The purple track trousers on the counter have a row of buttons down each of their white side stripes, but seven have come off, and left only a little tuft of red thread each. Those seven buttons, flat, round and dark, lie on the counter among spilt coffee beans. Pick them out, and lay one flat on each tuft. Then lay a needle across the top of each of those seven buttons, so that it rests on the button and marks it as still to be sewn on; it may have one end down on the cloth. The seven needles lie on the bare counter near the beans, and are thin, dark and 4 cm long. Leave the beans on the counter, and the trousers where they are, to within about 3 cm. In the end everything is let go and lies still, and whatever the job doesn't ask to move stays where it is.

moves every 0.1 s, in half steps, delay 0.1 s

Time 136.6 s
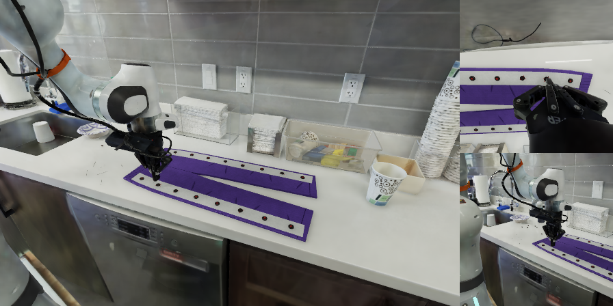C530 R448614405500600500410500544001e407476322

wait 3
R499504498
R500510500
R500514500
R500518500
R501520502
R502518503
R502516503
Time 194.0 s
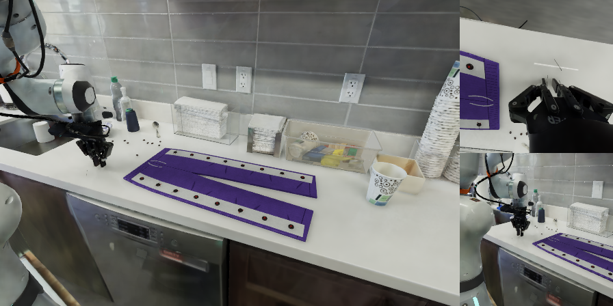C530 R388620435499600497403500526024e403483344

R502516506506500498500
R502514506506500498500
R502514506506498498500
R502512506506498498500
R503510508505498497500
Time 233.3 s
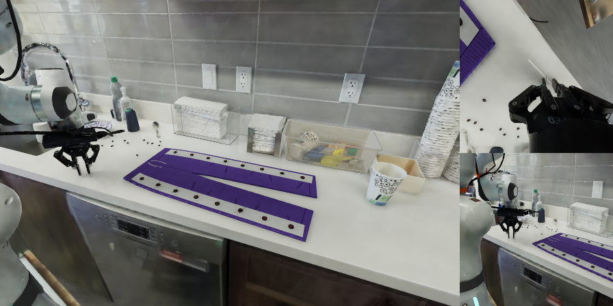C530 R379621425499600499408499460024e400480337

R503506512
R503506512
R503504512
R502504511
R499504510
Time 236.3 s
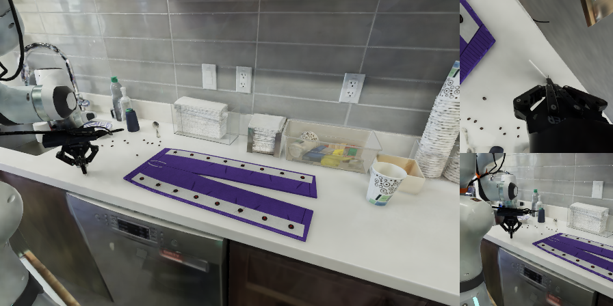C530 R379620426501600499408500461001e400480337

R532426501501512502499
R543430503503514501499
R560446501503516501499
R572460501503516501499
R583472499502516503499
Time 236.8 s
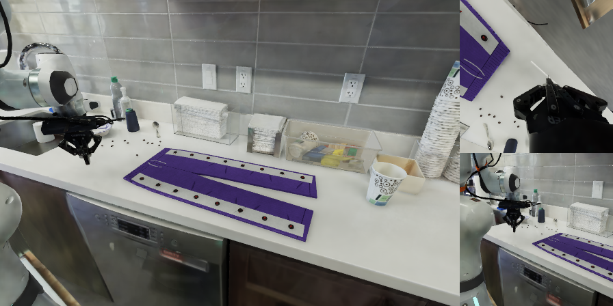C530 R387610426502600499404501471001e399477330

R589482495502516503499
R592486495502516503499
R594488494502514503499
R591490494502514503499
R589490495502514503499
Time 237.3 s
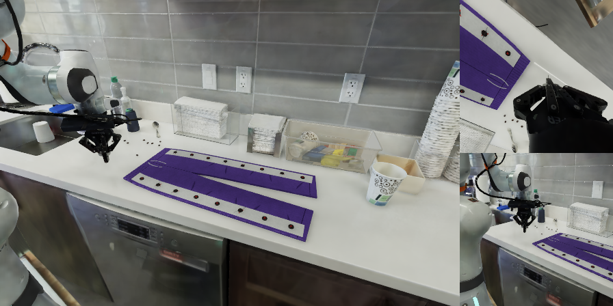C530 R404609425501600499401501483001e402477328

R589490495503514501499
R590490496503514501499
R592490498503514501499
R593490500503514501499
R594490501503512501499
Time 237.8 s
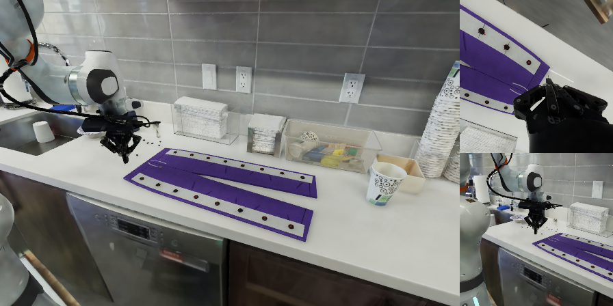C530 R421609424501600498400501496001e405477328

R596490505503512501499
R596490509503512501499
R597492511503512501499
R597496511501512502499
R599498513501512502499
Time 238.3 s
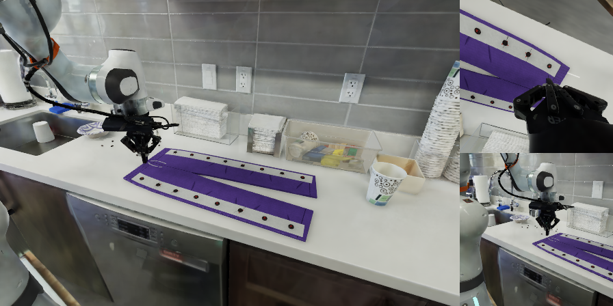C530 R439608422501600500400501508001e408477328

R599500513501512502499
R600502514501512502499
R600502514499514503499
R600502514498514501499
R601500516498512501499
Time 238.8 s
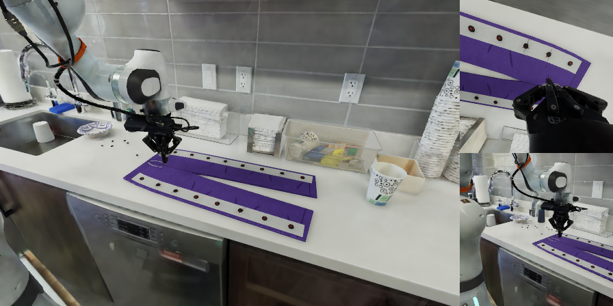C530 R456608421500600500402501520001e413478330

R602500515500512500499
R602502515500512500499
R604502514501512502499
R604502514501512502499
R604502514501514502499
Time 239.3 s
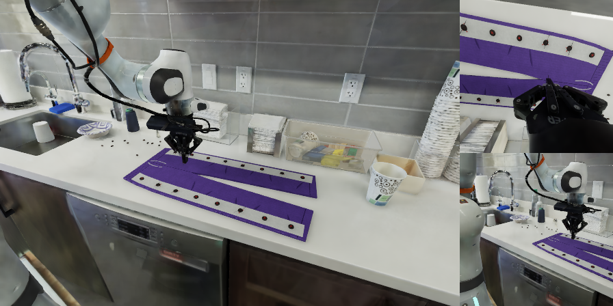C530 R473607421501600499405501531001e418481334

R602502515501514502499
R603504516501514502499
R602504518501514502499
R602504518502514503499
R602504518502516503499
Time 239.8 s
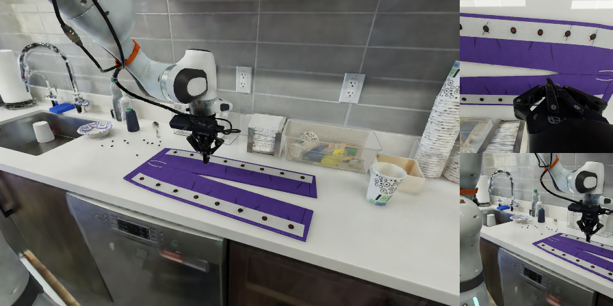C530 R491607420502600499409502541001e425484339

R602504518502516503499
R603504519502516503499
R603504519502516503499
R603506519502516503499
R605506518502518503499
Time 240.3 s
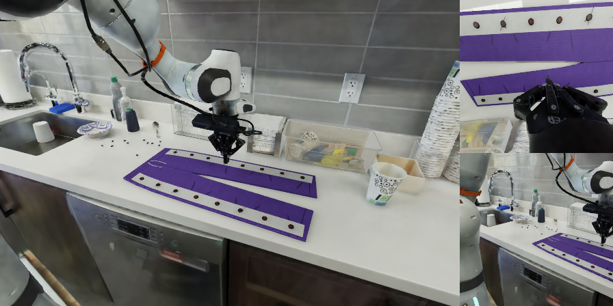C530 R509607419501600499414501551001e432489343

R605506518502518503499
R606506520501518502499
R606506520501520502499
R606506520501520502499
R607508522504520502499
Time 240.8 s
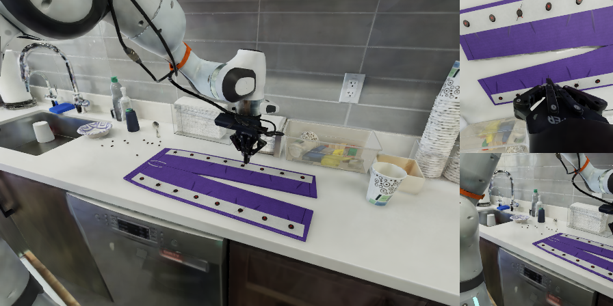C530 R526607418501600498420502560001e441496347

R608508520504520502499
R606508520504520502499
R603508519503520501499
R576508522503514501499
R569510522503514501499
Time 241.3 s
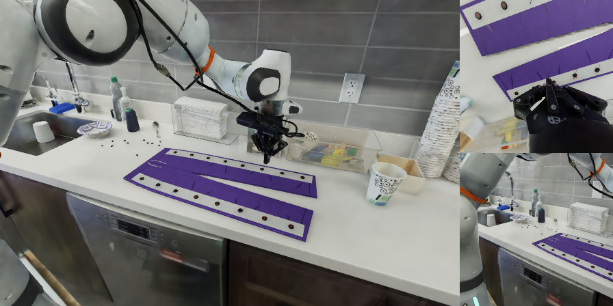C530 R543607418501600498427502569001e449505350

R562510522504514502499
R552508519504514502499
R549514516503514501499
R543520515503512501499
R537522517503512501499
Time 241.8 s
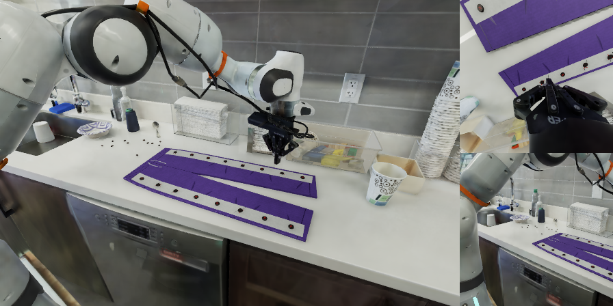C530 R550608419500600498433502574001e454512352

R531520515504510502499
R527520516504510502499
R525520513504510502499
R522520512503510501499
R518520512503508501499
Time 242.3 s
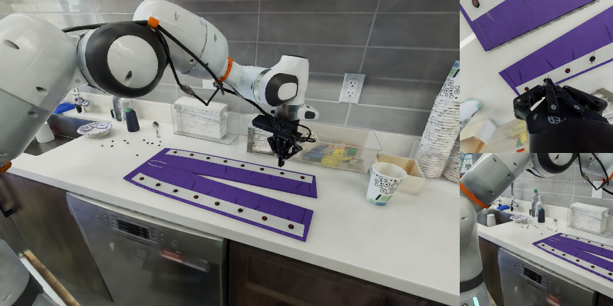C530 R554611419500600498437502577001e457517353

R515518512503506501499
R512514511
R510508512
R509506511
R509504511
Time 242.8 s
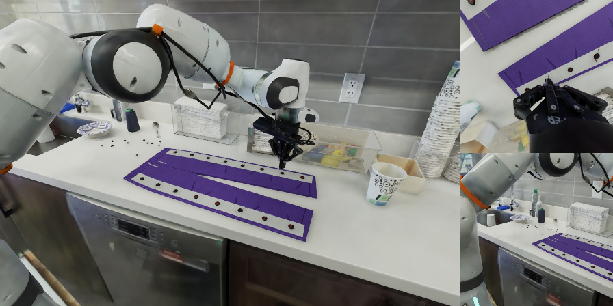C530 R554613419500600498438502579001e458519354

R508504509
R507504507
R506504506
R504502502
hold
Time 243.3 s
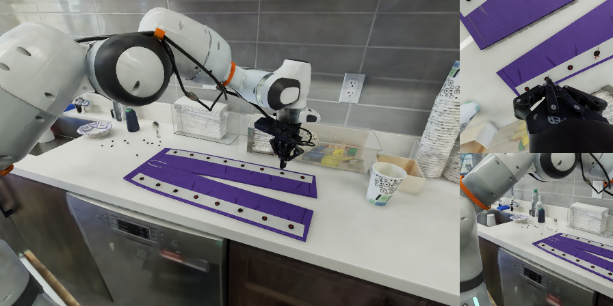C530 R555613420500600499439500579001e458520354

hold
hold
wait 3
R498508501
R499514503
R499516503
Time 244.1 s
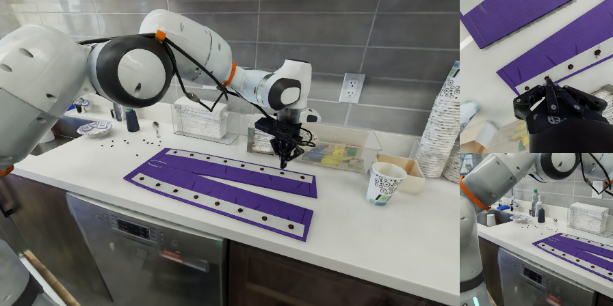C530 R556614421500600499439500579001e459521354

R499520506
R502520506
R503516508
R504516509
R504514509
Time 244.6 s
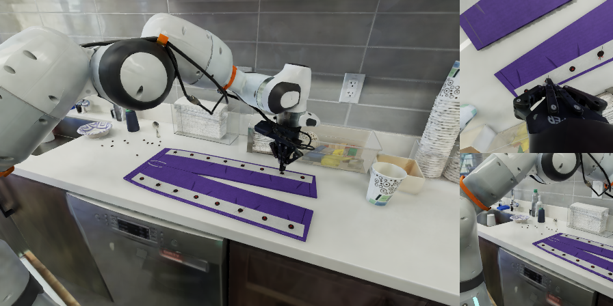C530 R555617420499600498439500579001e459522355

R504510509
R505508508
R507506510
R507504510
R507504510
R507504510
R507504510
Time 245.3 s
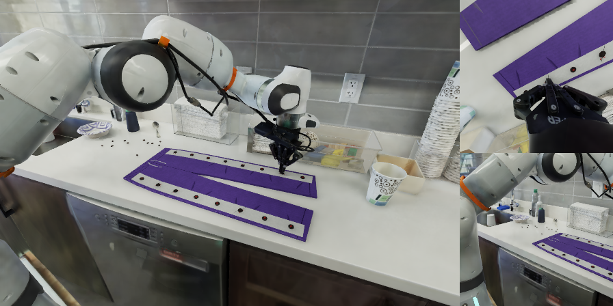C530 R555618420499600498439500579001e459523355

R503504508
R502502506
R500500504
R498500501
hold
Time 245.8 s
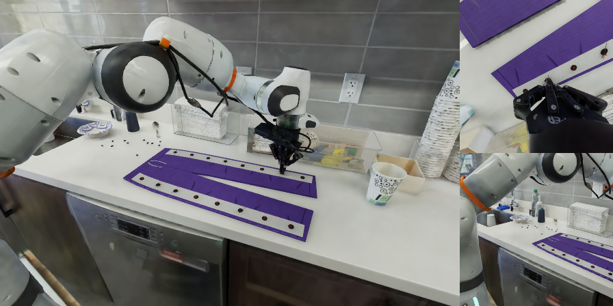C530 R556618421500600499439500579001e459523355

hold
hold
R499500498500500500514
R499500498500500500508
R499500498500500500507
hold
